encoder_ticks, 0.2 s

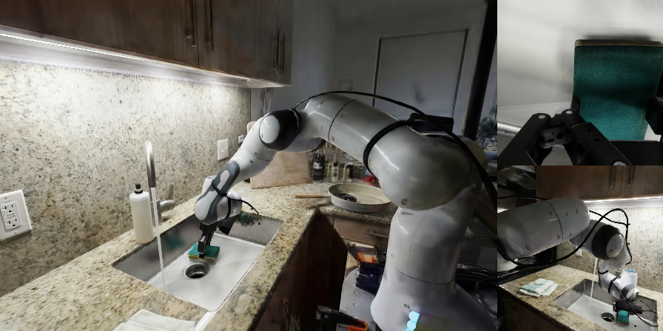R joints -28 69 11 -80 -7 158 -34, 686 -226 -137, 18 4 -98, -27 96 -1, 62. Camera 122 516 474, 42 -88 -25, -90 -43 -1
1727,2834,2169,1133,1964,3845,1667,62

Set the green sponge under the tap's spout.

1768,2775,2161,1048,1964,3870,1719,22
